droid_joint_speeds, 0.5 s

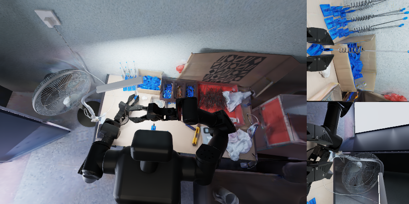R joints -47 -37 40 -144 -83 62 -2, 259 126 302, 3 89 -45, 100 -3 -1, 45. L joints 18 22 -8 -118 15 20 -5, 473 144 42, 87 -34 -34, -37 -93 0, 24. Camera 37 -10 1157, 34 1 -94, 6 -100 1

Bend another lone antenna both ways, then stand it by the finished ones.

[0.00, 0.00, 0.00, 0.00, 0.00, 0.00, 0.00, 0.58, 0.16, 0.04, 0.07, -0.14, 0.03, -0.01, 0.01, 0.76]
